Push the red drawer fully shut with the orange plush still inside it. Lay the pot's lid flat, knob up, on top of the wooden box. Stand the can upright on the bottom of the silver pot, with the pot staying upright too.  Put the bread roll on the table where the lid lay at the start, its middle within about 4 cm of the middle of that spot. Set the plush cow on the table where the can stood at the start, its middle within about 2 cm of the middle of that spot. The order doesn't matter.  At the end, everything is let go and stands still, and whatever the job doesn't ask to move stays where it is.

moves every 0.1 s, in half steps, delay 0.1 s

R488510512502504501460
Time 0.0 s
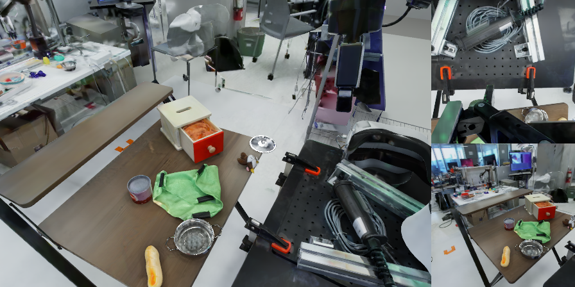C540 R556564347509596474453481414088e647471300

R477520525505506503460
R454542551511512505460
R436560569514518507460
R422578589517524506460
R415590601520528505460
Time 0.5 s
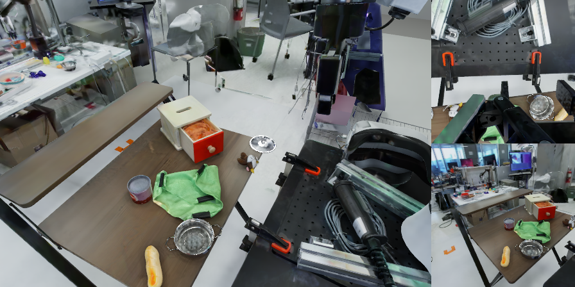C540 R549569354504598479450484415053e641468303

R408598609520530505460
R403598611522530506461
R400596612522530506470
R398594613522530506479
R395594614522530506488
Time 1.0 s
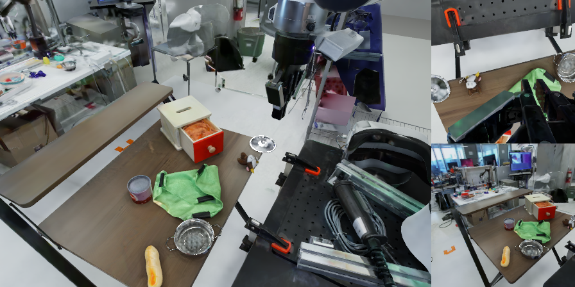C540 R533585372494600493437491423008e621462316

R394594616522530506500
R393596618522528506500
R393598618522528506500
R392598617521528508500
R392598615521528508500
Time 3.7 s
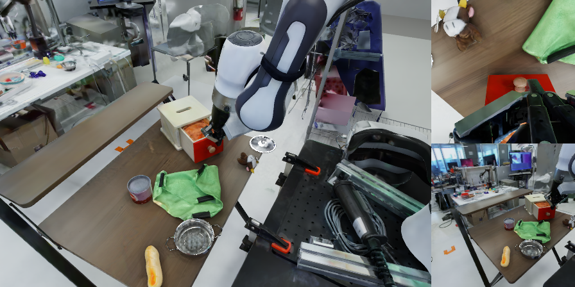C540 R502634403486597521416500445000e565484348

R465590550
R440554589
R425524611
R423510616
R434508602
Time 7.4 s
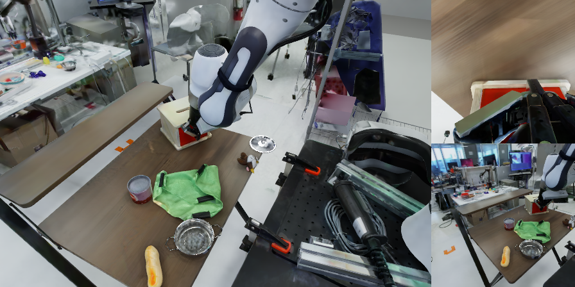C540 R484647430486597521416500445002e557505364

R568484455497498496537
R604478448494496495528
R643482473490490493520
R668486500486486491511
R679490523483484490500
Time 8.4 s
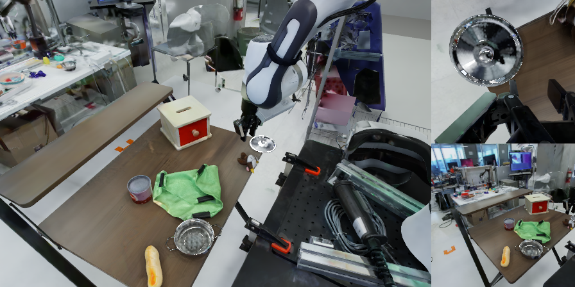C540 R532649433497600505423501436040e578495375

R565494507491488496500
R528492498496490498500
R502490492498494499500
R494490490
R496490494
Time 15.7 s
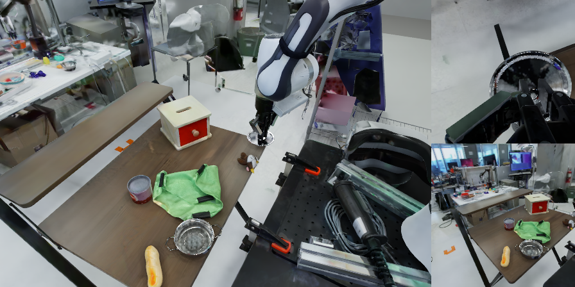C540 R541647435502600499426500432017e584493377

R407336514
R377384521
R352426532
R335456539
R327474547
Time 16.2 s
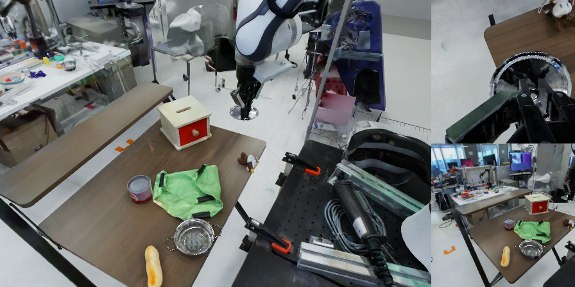C540 R523623437501600499428501431017e583485368

R323484556501504503490
R322488562
R332492564
R343492565
R366498563
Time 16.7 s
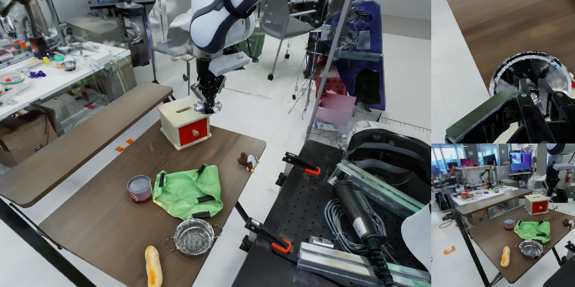C540 R492621441501600499428500431017e570497371

R386504559
R413514554
R431520547
R456524541
R474522536502506501490
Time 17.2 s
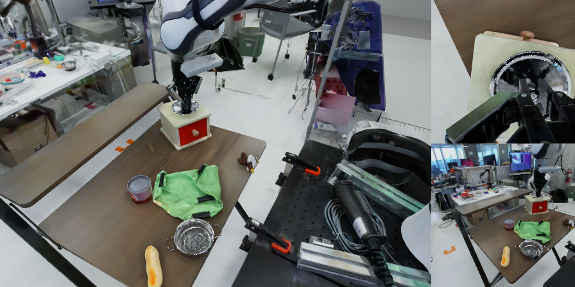C540 R475625445501600499428500430017e561514374

R486514533
R493504530
R494496526
R497494521
R498494519
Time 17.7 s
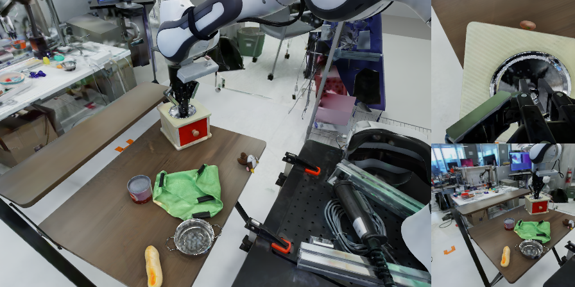C540 R472629447501600498427499431017e558521375

R500494518
R500494518
R500494518
R500494518
R501494516
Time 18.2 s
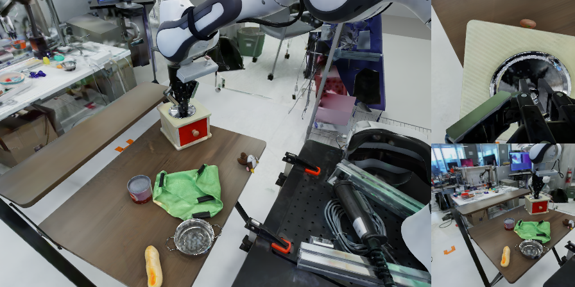C540 R472629448501600499427500431017e558522375

R501494512
R499494506
R499494502
R498494499
R499496497
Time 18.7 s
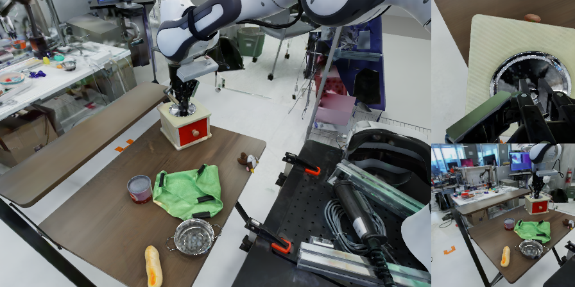C540 R472629450501600500426500432017e558523376

R499496497
R502496496
R501498498
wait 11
R503496499500500500540
R501496498500500500540
R501478498500500500540
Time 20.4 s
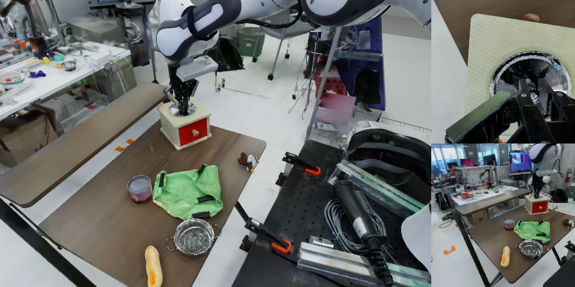C540 R472629450500600500426500432022e558523376

R503462499500500500540
R488460455500500500540
R476464411500500500540
R464486366498500499535
R454504339500500500527
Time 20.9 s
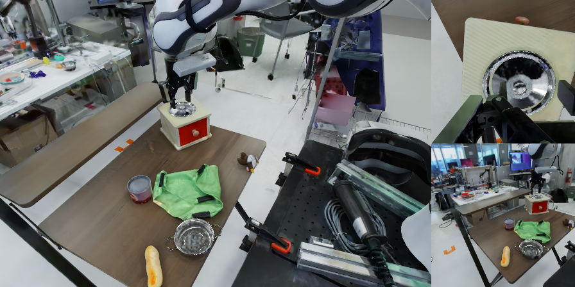C540 R469623445501600499426500433065e557518373

R453518332502500501518
R457524334502500501510
R461524340
R463522345
R461520349
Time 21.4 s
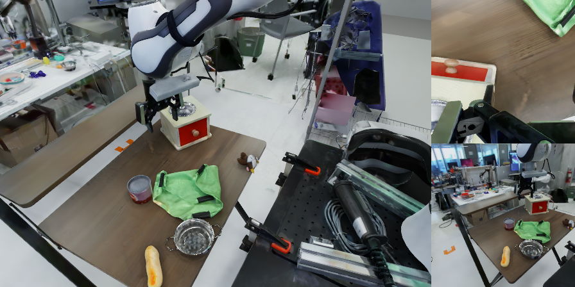C540 R459626414502600498426500433088e553510363

R458518350505500504500
R457518352505500504500
R455518352505500504500
R462516376505500504500
R467514396505500504500
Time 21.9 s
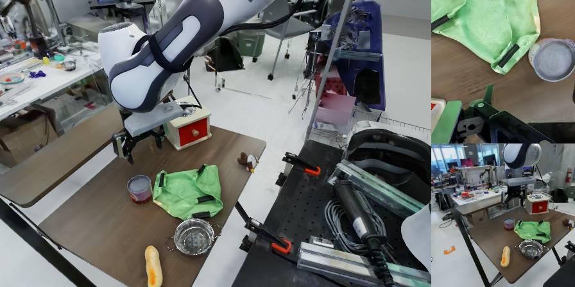C540 R450630384502600497426500433088e548506352

R479508441505500504500
R489504477505500504500
R494500504505500504500
R497500512506500505500
R498500510505498504500
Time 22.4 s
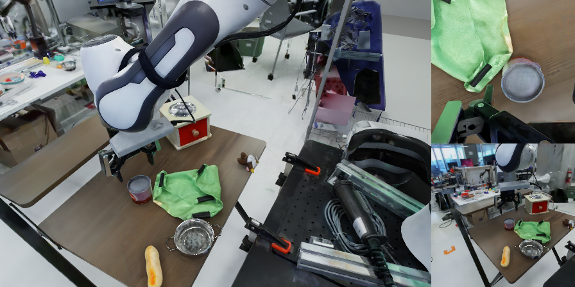C540 R447632373502600498425500433088e546506348

R498500504
hold
hold
hold
hold
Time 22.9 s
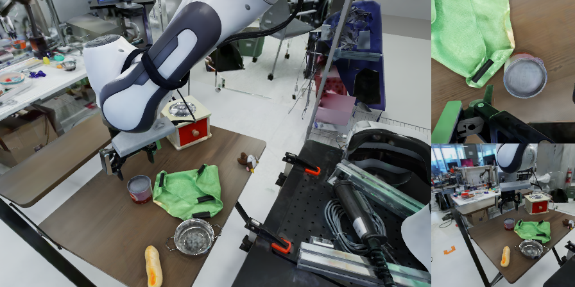C540 R447632374501600500426500433088e546506348

hold
R497500496
R496522500
R492544503
R490566506
R488580507
R486584511
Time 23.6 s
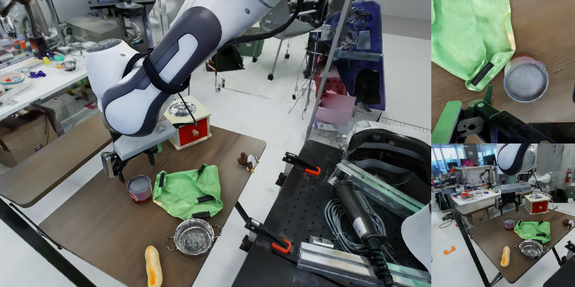C540 R448635374501600499426500433088e546507348

R482576516
R479556517
R477546516
R478538514
R478536514
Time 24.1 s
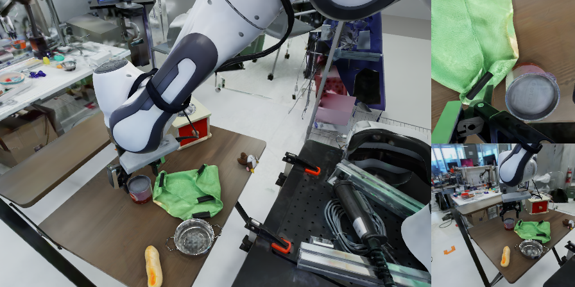C540 R448645374501600499426500433088e543513349

R481538513
R481538513
R482540514
R482538514
R483532512
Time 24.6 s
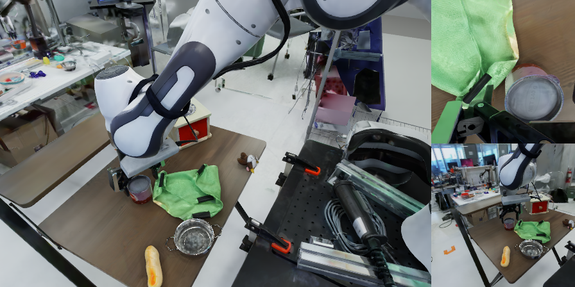C540 R448648374501600498426500433088e542515349

R483526512
R483522512
R483518512
R483518512
R487516509
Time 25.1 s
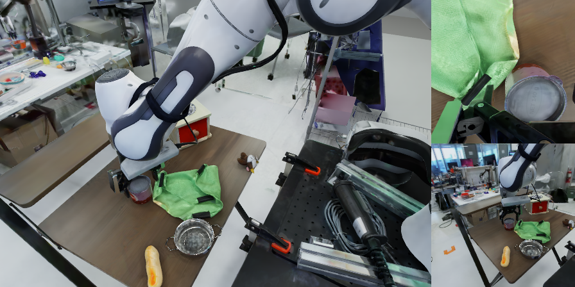C540 R447650374501600499426500433088e542517349

R488512506
R494506504
R496500503
R499496502
R503494499
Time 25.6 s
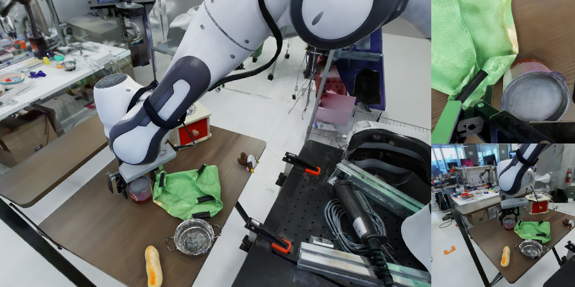C540 R445652375500600500426500433088e540521349

R505496498
R508496497
R508498497
R508498497
R506496496
R505496498
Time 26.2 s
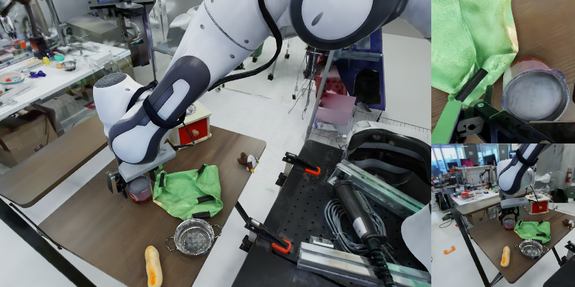C540 R445652376500600500426500433088e540521349

R504496497
R504496497
R504496497
R503496499
R503496499
R504496497
R504496497
R504496497
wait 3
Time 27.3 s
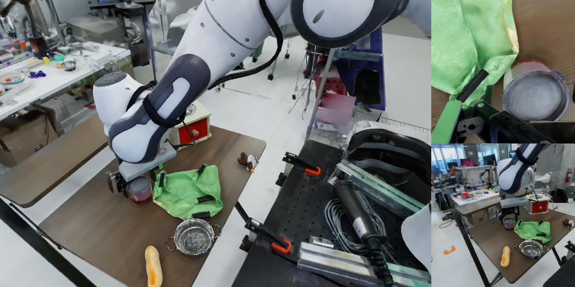C540 R446652375501600500426500433088e541520349

hold
hold
R499502502499500502460
R499502502499500502460
R497502501501500503460
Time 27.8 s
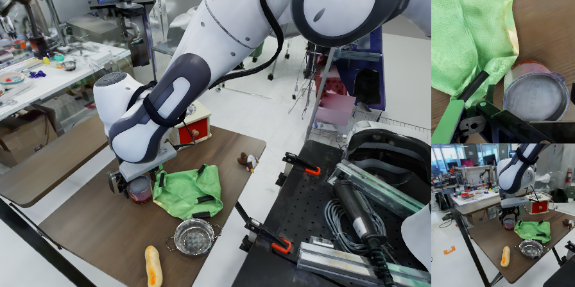C540 R446652375501600499426500433080e541520349

R497500501501500503460
R496500500501500503460
R497502501501500503460
R496502500501500503460
R497502501
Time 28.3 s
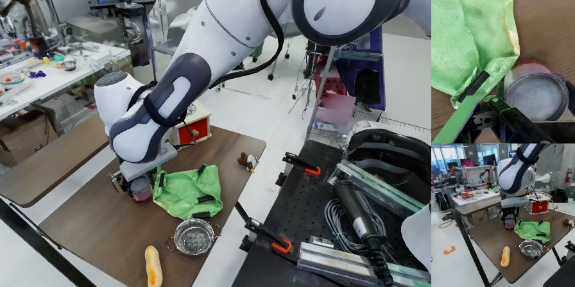C540 R446652375501600499426500433066e541519349

hold
hold
hold
hold
hold
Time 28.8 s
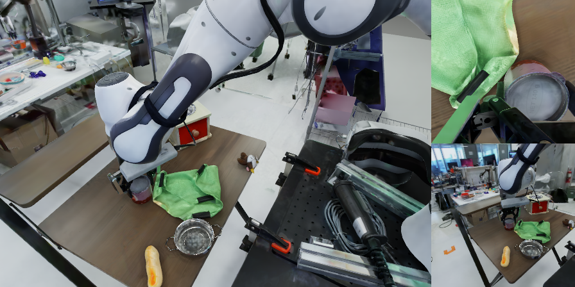C540 R446651375500600500426500433066e541519349

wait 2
R499482502
R499464502
R500424500
R503390499
R537388469499510497490
R571398439498520495490
R609440405496530494490
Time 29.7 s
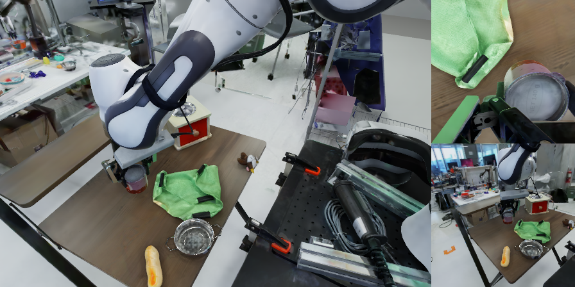C540 R445639375497600501425499434066e544511347

R629474386496536494490
R638498377500540496490
R641508379502542496490
R636508385501542498490
R632502390502542501490
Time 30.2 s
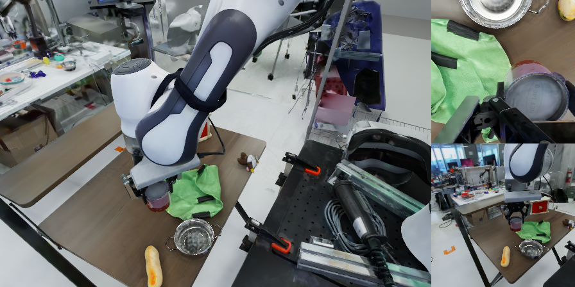C540 R465638356500600499413500450066e551494340

R610496408502536501490
R591492426502532501490
R554486455502522501490
R523482480502514501490
R500482496502510501490
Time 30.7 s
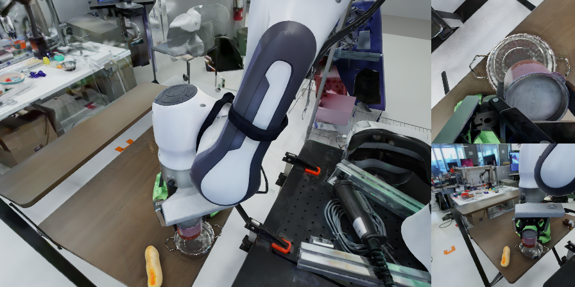C540 R485641340501600499406500465066e556486331

R488482503502508501490
R484486501502506501490
R485488499
R486490496
R488494497
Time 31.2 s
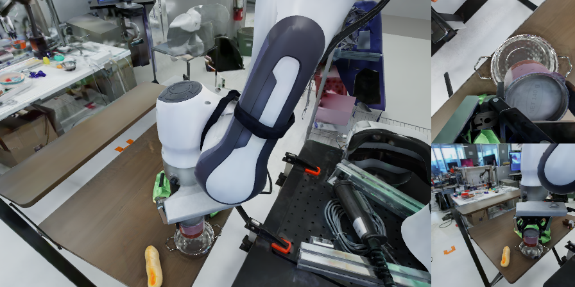C540 R485639340500600499405500468066e557484330

R492498498
R495500502
hold
R501504503
R502504501
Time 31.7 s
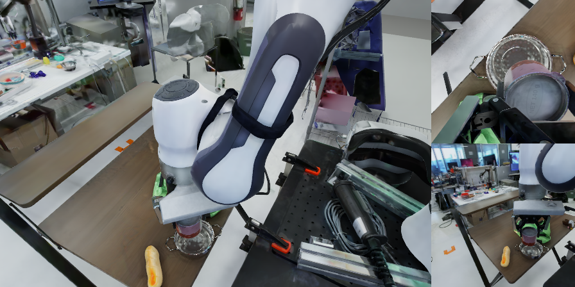C540 R484638340500600500405500469066e557484330

R500504500
R500504500
R500504500
R498504499
R498504499
R498504499
R498504499
R498504499
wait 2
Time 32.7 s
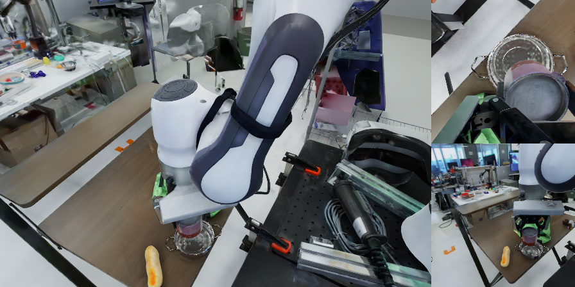C540 R484638340501600500405501469066e557484330

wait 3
R504504497
R506510496
R509514495
R507512494
R507514494
